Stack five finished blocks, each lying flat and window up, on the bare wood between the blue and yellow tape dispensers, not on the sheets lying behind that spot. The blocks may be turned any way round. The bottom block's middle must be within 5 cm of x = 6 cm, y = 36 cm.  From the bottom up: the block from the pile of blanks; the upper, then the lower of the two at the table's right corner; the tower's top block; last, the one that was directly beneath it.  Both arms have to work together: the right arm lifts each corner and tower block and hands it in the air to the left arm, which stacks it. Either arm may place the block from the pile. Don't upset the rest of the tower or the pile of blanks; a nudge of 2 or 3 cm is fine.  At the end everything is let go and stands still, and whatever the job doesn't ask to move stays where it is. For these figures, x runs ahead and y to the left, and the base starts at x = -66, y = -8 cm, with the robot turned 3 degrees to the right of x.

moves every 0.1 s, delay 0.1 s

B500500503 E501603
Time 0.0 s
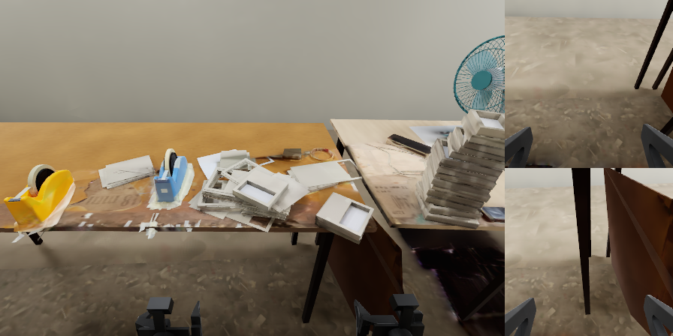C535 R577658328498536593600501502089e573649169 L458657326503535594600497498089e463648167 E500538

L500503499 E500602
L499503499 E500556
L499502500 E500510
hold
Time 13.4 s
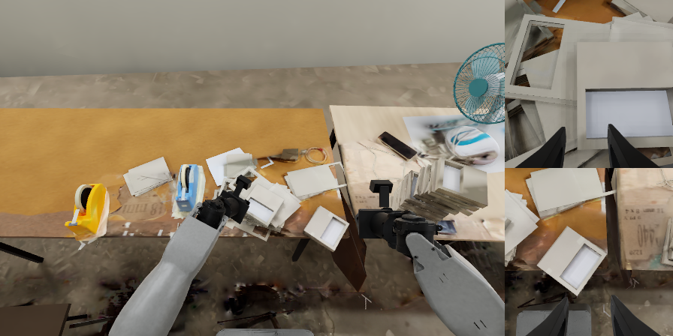C556 R574660317501585553600499499034e623634194 L491697348538576553582500442034e432647217 E500556

L501503505
L501503504500499501500
L500503504
L501503504e498497505
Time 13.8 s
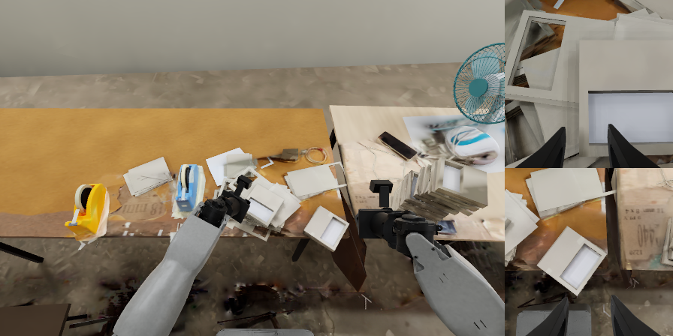C556 R574660317501585553600499499034e623634194 L491700349536577553582501443034e433647219 E500556

L501503504e497497506
L500502504
L498503505501499501500
L499504505
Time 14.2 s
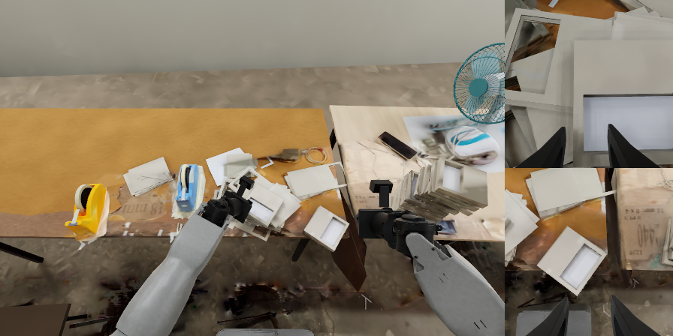C556 R574660317501585553600499499034e623634194 L492702350536577553582501443034e433647220 E500556

L500503504
L501502504
L501502505
L501502504
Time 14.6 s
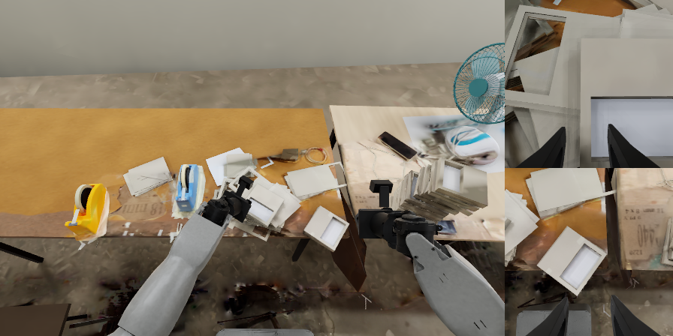C556 R574660317501585553600499499034e623634194 L491704351535577554583501444034e434647221 E500556

L502503504
L503504504
L502503504
L503502504
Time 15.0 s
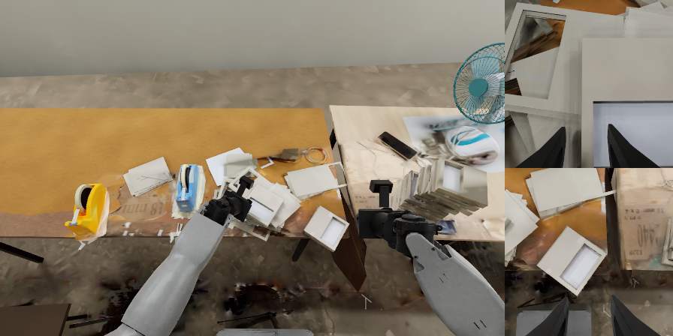C556 R574660317501585553600499499034e623634194 L492706353535577553583501444034e435647223 E500556

L503503505
L502502503
Le496497504
L500498501e495497503
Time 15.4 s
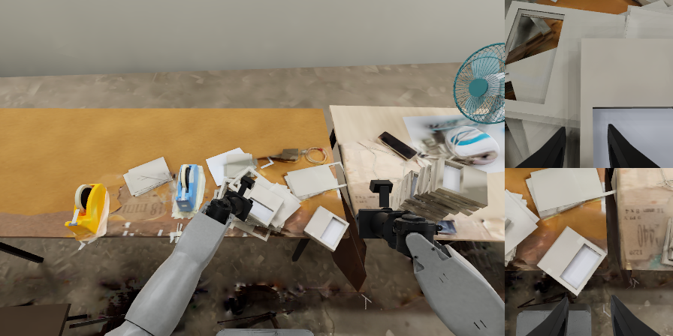C556 R574660317501585553600499499034e623634194 L493708353535577554583501444034e436647224 E500556

L499497501
L497497502
L497497502
L499498501
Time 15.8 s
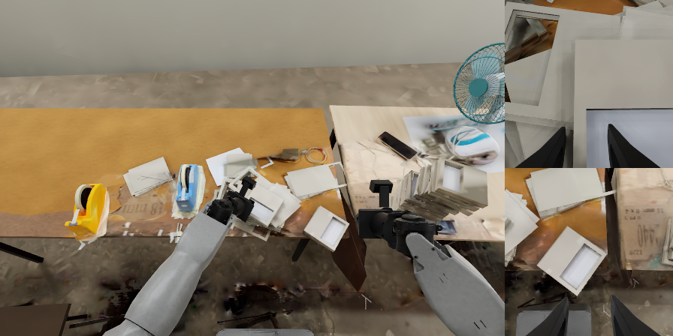C556 R574660317501585553600499499034e623634194 L494708353536577553582501443034e435647224 E500556

L499498501
L500498501
L500498500
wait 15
L500498500
L500498500500499500465
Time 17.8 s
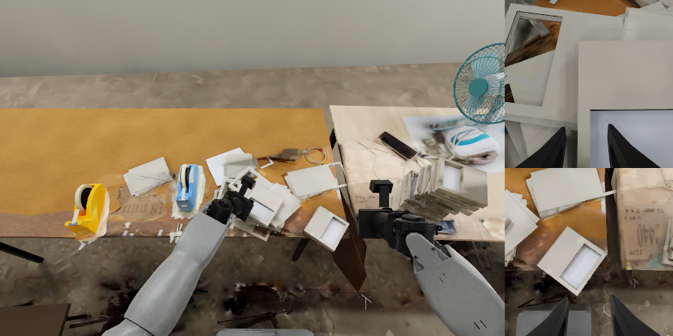C556 R574660317501585553600499499034e623634194 L493707354535577554582502443034e435647224 E500556

L500498500500499501465
L501498500499500500480
L501498500499500500491
L500499500500500500491
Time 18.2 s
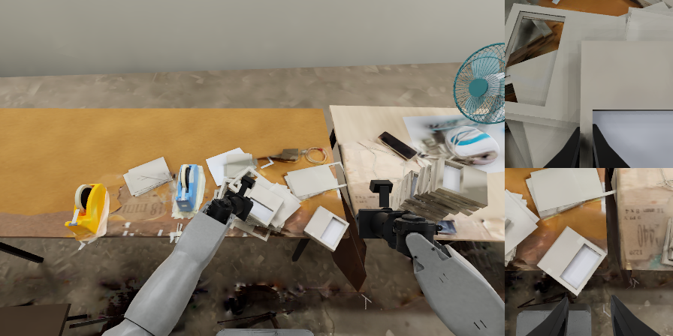C556 R574660317501585553600499499034e624633195 L493707354535577554583502444009e435647224 E500556

L501499499500500500491
R502503502500497500500 L501491500
R504507504501493501500 L501482500
R508511504501492500500e550464515 L499471500
R513510504501492498500e555458519 L499462502
R511510505501491498500e553457522 L487465501501499499491
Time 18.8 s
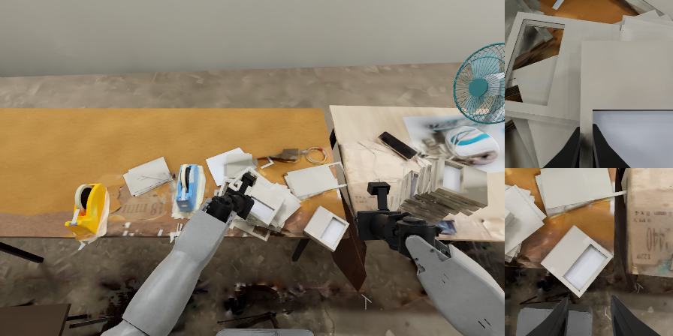C556 R573664317494585553600502509034e634627197 L493700353534578553583502444009e433647224 E500556

R513510508502490499500e547457522 L478470499501498499491
R514510508502490499500e541459520 L467482498501496500491
R515510508502491498500e534463518 L463494494500496500491
R514508508502492498500 L465499492500496500491
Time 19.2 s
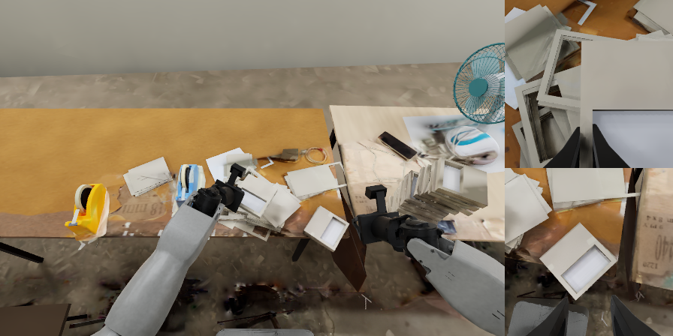C556 R575669318486584553598503520034e646616203 L483691354532577556585502448009e429646222 E500556

R512506509503492499500 L464498493500496500491
R509508507502492500500 L465495495501496499491e477490489
R508510504501492500500e516477513 L465495495501497499491e476489490
R510508507502493499500e515478513 L462495495501497501491
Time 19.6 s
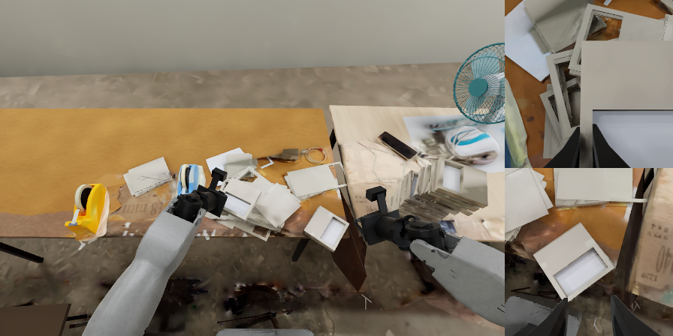C556 R577674320479582553595503532034e653608207 L470692350530577556588500453009e422644216 E500556

R513505509503492499500 L460494497501496501491
R513504511503492499500 L465494496501496500491
R510508507502492499500 L466495495501496499491
R508509506501493500500 L466497493501496499491
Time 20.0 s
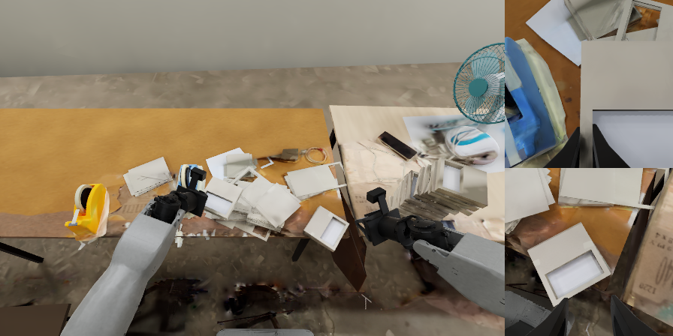C556 R580678322472581552590502545034e657602211 L452690350525577559591502459009e414641212 E500556

R508508506501493500500 L465496494500497499491e479487490
R509507507502492500500 L465496495500497500491e477486492
R509508507502492500500 L462494496501496501491
R510508507502493500500 L460493498502495500491
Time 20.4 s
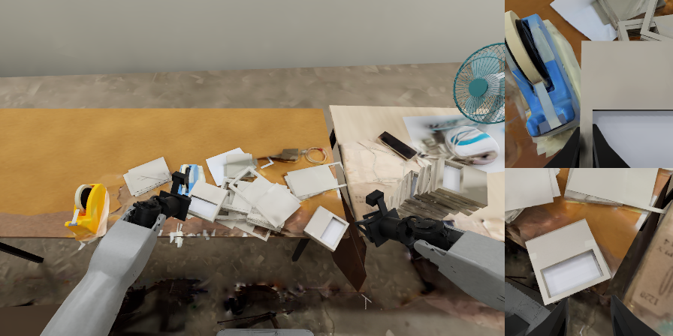C556 R582683324465580550584502555034e658601213 L438690347522577560593501464009e408637208 E500556

R509508507502493500500 L464495496501496499491
R509508507502492500500 L466497494500497500491
R509508507502492500500 L465498494500497500491e482486492
R509507508502492500500 L463496495501496500491e481486493
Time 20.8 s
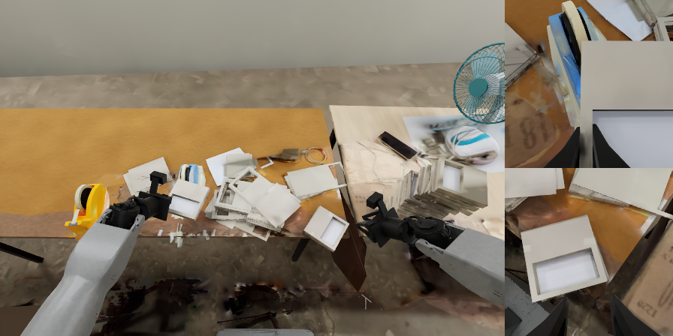C556 R584688325459578547577502564034e658601216 L425689345520576562595500469009e403634205 E500556

R508507507502492500500 L461495496501496500491
R508508508502493500500 L460495496501495501491
R507508508502493500500 L464496496500496500491
R503509507501493501500 L466499495500496499491
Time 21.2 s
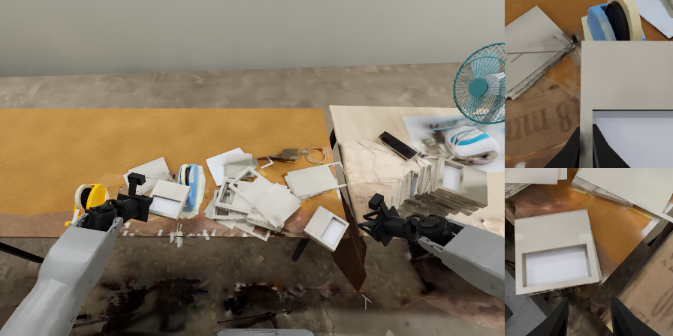C556 R587692327455577544570501571034e658601218 L411688344516576563597501475009e398631202 E500556

R501509507501494501500 L465500496500496500491
R500509508501495501500 L464505497501496500491e487488499
R498509508501495501500 L467510498501497499491e488489501
R497508508501497500500 L468516499
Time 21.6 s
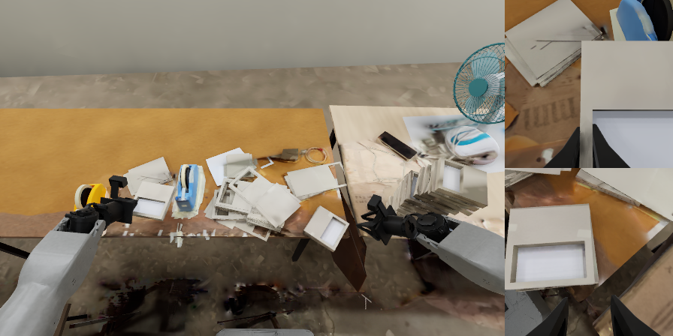C556 R587698329450576540563501578034e656604221 L396691343513575564598499481009e395628201 E500556

R495507508501498500500 L474521500500498501491
R496503505 L486514501
R496503504 L494511504
R497503504 L497510508
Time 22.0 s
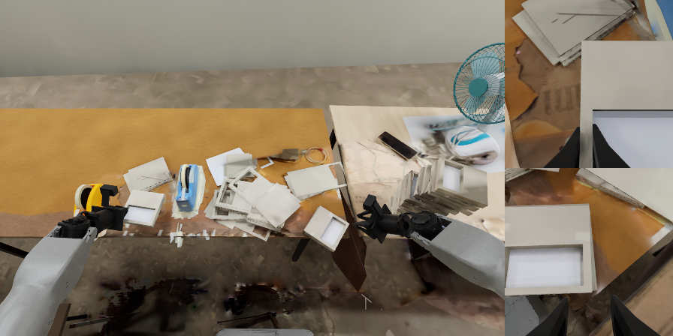C556 R586700331449576540562500579034e653607223 L389700341511576563599500483009e394628203 E500556

R496503504501499500500 L495511507
R495501503 L494510504
R496501502 L498507504
R498501503 L499504505
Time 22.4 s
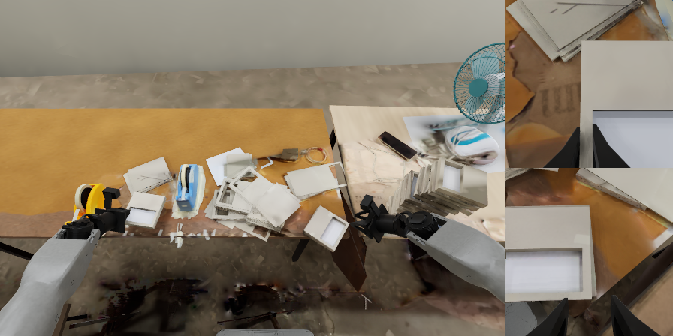C556 R585702332449576540561499579034e652609223 L386706341511577563599500483009e395629205 E500556

R498501503 L500502505
R497501502 L499502505
R497500502 L500502504
R497500502 L500502505
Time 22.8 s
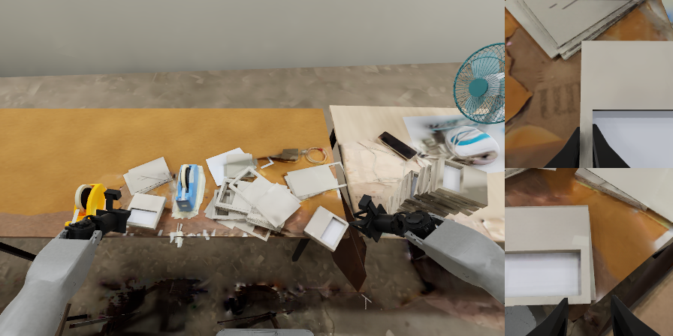C556 R584704333449576540561499579034e651610224 L386709342511577563599500483009e396630207 E500556

R498500502 L500501504
R498499502 L500498504
R499498501 L501496503
R500498501 L501495503
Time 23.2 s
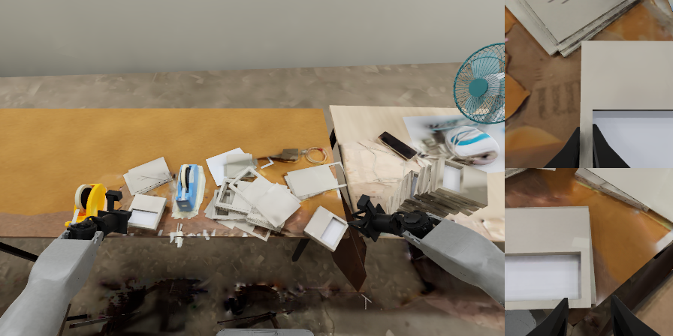C556 R583704333449576540561499579034e650611225 L386711342511577563599500483009e397630207 E500556

R500498500 L501495503
R500498500 L500496503
R500498500 L500496502
R500498500 L500497501
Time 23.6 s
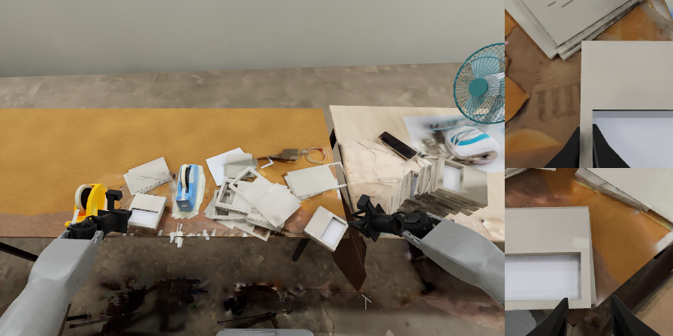C556 R583704333449576540561499579034e650611225 L386710343511576564599500483009e397630208 E500556

R500498500
R500498500
R500498500
R500498500
L499498500
R500498500
R500498500
R500498500
R500498500
R500498500
R500498500
R500498500
R500498500
hold
hold
R500498500
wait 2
R499500501 L499500500
R497502502500499500500 L499502499
R495502502 L499502500
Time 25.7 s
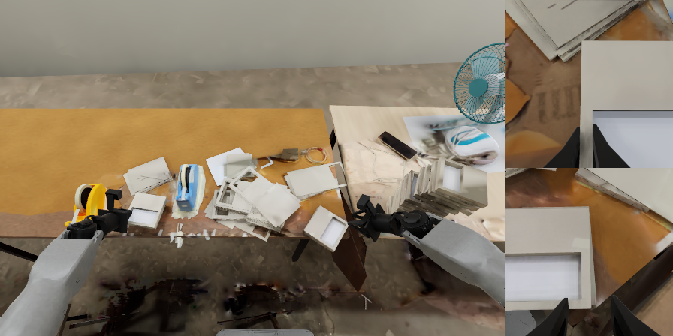C556 R583704333449576540561499579034e650611225 L386710343511576564599500483009e397630208 E500556

R494502503 L499502500
R494503503 L500503500
R495502502 L500502500
R494502502 L500502500
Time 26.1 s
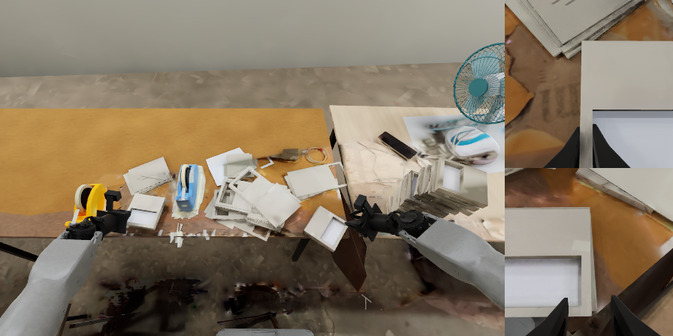C556 R581706334449576540560499580034e648613226 L384712343511576564599500483009e397630208 E500556

R494502503 L500503500
R495502503500499501500 L500502500
R494502502 L500502500
R495503503 L500503500
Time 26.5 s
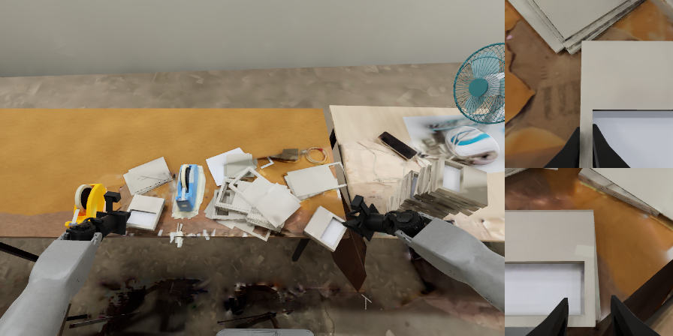C556 R580708335448576539560500580034e647614227 L384713343511576564599500483009e397630209 E500556

R496502503 L500502501
R495502502 L500502500
R495503503 L500503500
R495503503 L500503500
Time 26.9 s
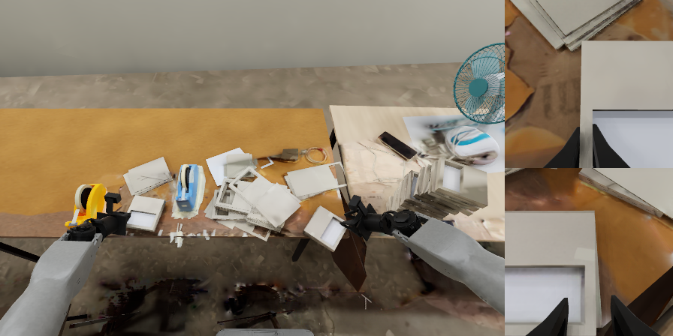C556 R579710336448576539560500580034e646615228 L383715342511576564599500483009e397631209 E500556

R495503502 L500502501
R495503503 L500502500
R496502502 L501501500
R495502503 L500501500
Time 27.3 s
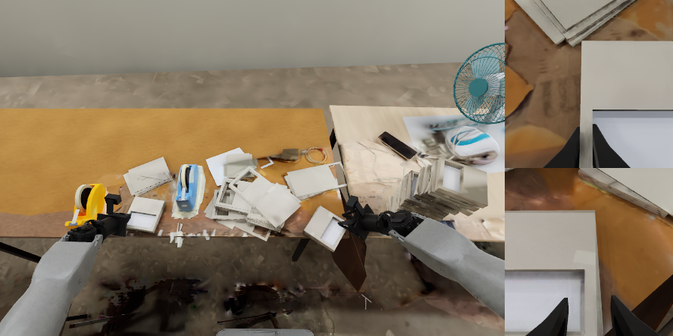C556 R577712336448576539560500580034e644617229 L382717342511576564599500483009e398631210 E500556

R495503503 L500502500
R496503503
R495503502 L501501501
R495504502 L502502500
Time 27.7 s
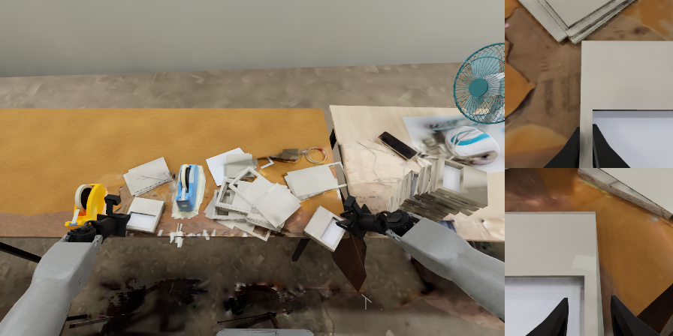C556 R576713337448576539560500580034e642618229 L382718342511576564599500483009e398631210 E500556

R497502502 L502501501
R498501500 L502502501
L502502501
L502502500
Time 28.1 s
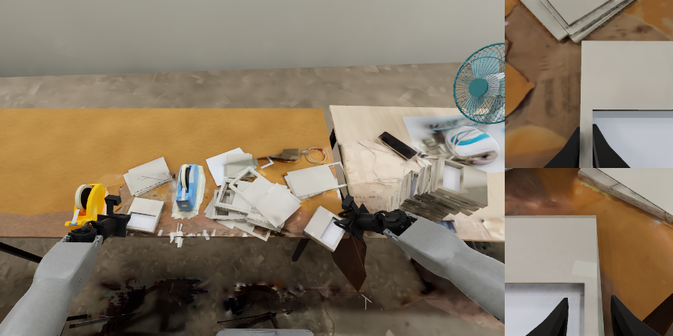C556 R575714338447575539560500580034e641619230 L382719342511576564599500483009e398631211 E500556

L502503500
L502504500
L502504500
R500500500 L500500500
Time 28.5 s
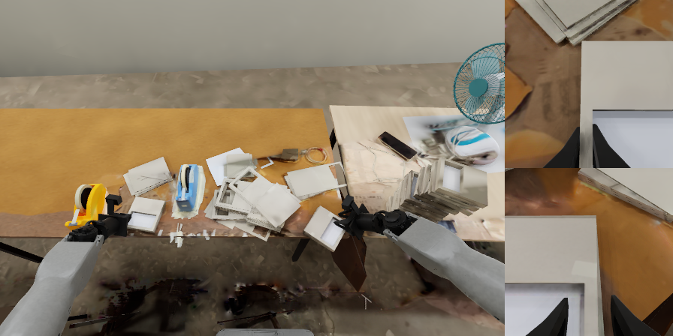C556 R575714338447575539559500580034e641619230 L382719343511575565599500483009e399631212 E500556

L500500500
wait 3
L501502498
L501504498
L502505498
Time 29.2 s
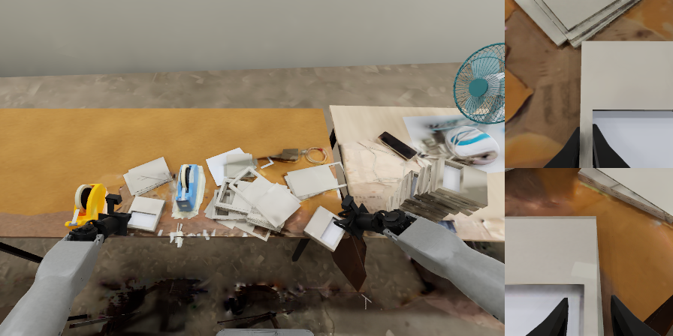C556 R575714338447575539559500581034e641619230 L382719344512575565598500483009e399632212 E500556

L500500500
L500500500
L500499499
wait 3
R500499500500500500465 L500500499500500500526
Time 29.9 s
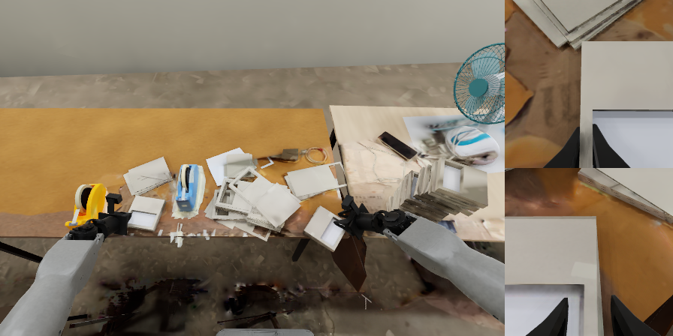C556 R575714338447575539559500580034e641619230 L382719344512575565598500483009e399632213 E500556

R500499500500500500465 L500499499500500500526
R501498501500500500480 L500499499501500500521
R501498500500500500490
R501498500500500500490 L500498501
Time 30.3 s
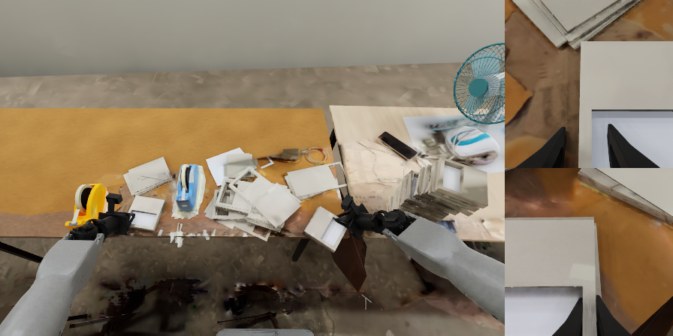C556 R575714338447575539559500580010e641620230 L382719344512575565598500482034e399632213 E500556

R501498499500500500490
R500498500
R500490500 L499491497
R500483500 L499484494
R499473500 L502475490
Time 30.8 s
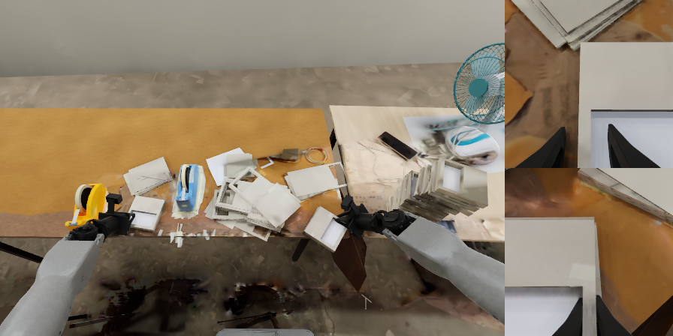C556 R575714338448576539559500580010e641619230 L382718344512575566598500483034e398631212 E500556

R500466502 L503469489499502500500
R501462504 L514470491500505500500
R501463503 L522474494500506501500
R495464505 L528476496500507500500
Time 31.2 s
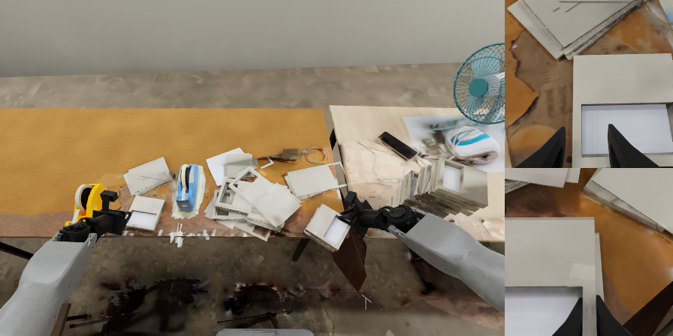C556 R575702337448576538559500580010e646614229 L386705341514574565598501478034e394628205 E500556

R489466505 L531478497500507499500
R479474507501501501490 L530479497500507499500
R472480511e489510503 L530479497500507500500
R467485513502502502490e483516505 L532480499501507500540
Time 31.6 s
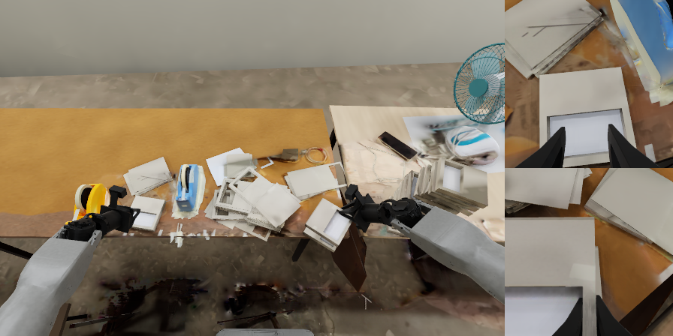C556 R572696338450577539561499579010e647613229 L397698341520574564596500471034e392626202 E500556

R462488511501502503490 L532481499501507500540
R461491507500501503490 L532483500500507500536
R463491509 L532483501500507500516
R464488513502501502490 L533483503500508500506
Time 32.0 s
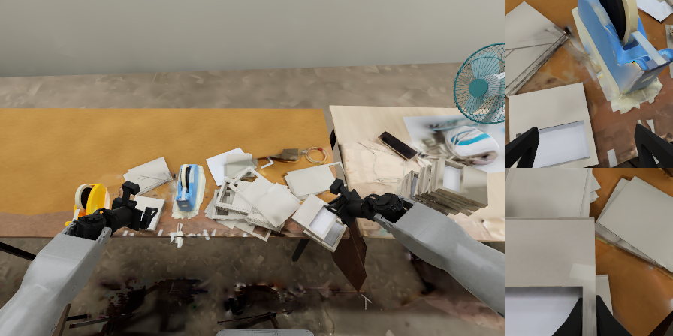C556 R559695342451577540563500578010e640620232 L412691340527574562592500461084e391625201 E500556

R465487514502502502490 L534484504501508499500
R465488512 L533483507501507499500e504503508
R464489511501501502490 L533484507501506500500e505504509
R465490512501502501490 L535485507501507500500
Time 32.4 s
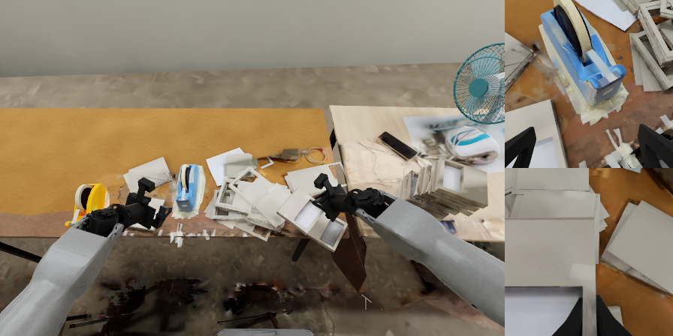C556 R548693346452577542565500576010e633625236 L424687342533573560588500452084e391625203 E500556

R465489512 L537486506501507499500
R464489511501501502490 L533485508501507499500
R466489512502502502490 L534484508501507499500
R465489512502502502490 L534483509502507500500
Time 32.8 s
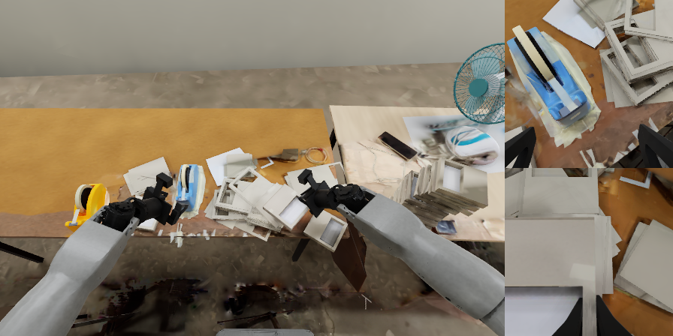C556 R538692349453577543567499574010e626629239 L437684343539573557583499444084e393627207 E500556

R464490511 L535484508501507500500
R465489511501501502490 L536485507501507499500
R465488511 L535484508501506499500
R465489511501502502490 L534484508501506500500
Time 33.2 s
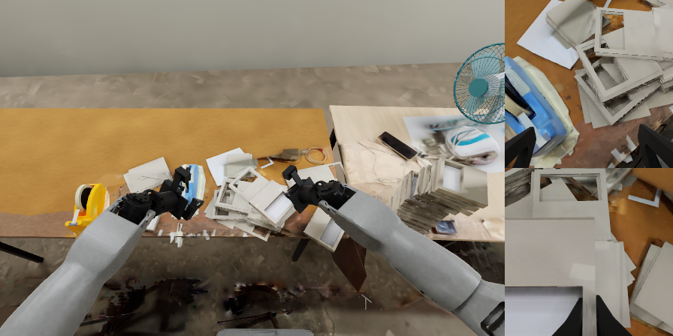C556 R527692352454577544569499572010e616634243 L451679345545572553577499437084e394628213 E500556

R465488512501502502490 L535485507501507500500
R464489511501502502490 L535484508502507499500
R466488511 L533485509502506499500
R476489508e488498512 L521490506501504499500
